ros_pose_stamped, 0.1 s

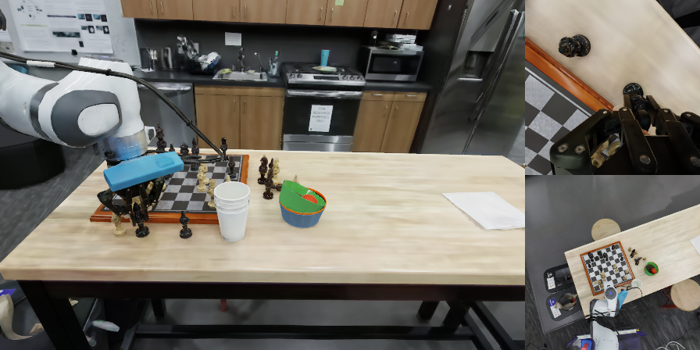R 391 -86 48, 0 0 -100, -79 61 0, 25. Camera -68 -456 467, 85 16 -49, 21 -98 3
pose: {position: {x: 0.3912, y: -0.0859, z: 0.0480}, orientation: {x: -0.439, y: 0.899, z: 0.001, w: 0.000}}
gripper: {position: 0.0255}

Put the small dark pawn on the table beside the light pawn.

pose: {position: {x: 0.3909, y: -0.0863, z: 0.0480}, orientation: {x: -0.439, y: 0.899, z: 0.001, w: 0.000}}
gripper: {position: 0.0002}
